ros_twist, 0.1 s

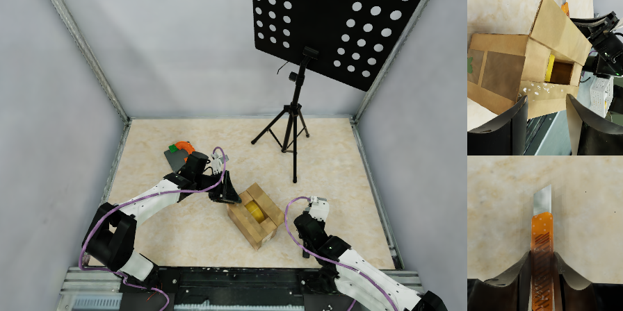R 192 -258 37, 74 -13 -66, -16 -99 2, 23. L 249 11 148, 6 -86 -51, -26 -51 82, 40. Camera -111 -12 986, 54 3 -84, 1 -100 -3

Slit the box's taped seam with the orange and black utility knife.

right_twist: {linear: {x: -0.003, y: -0.003, z: -0.019}, angular: {x: -0.03, y: 0.03, z: 0.00}}
right_gripper: {position: 0.000}
left_twist: {linear: {x: 0.000, y: 0.000, z: 0.000}, angular: {x: 0.00, y: 0.00, z: 0.00}}
left_gripper: {position: 0.040}
